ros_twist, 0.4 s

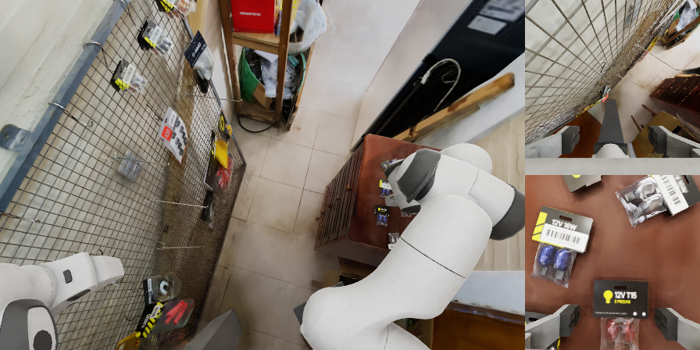R 168 -734 21, 0 1 -100, -47 -88 0, 78. L 319 231 492, -5 -1 -100, 4 -100 1, 78. Camera 201 -113 1108, 29 -14 -95, -44 -90 0

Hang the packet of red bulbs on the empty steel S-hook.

right_twist: {linear: {x: -0.001, y: -0.002, z: -0.002}, angular: {x: 0.00, y: 0.00, z: 0.00}}
right_gripper: {position: 0.078}
left_twist: {linear: {x: 0.000, y: 0.000, z: 0.000}, angular: {x: 0.00, y: 0.00, z: 0.00}}
left_gripper: {position: 0.078}
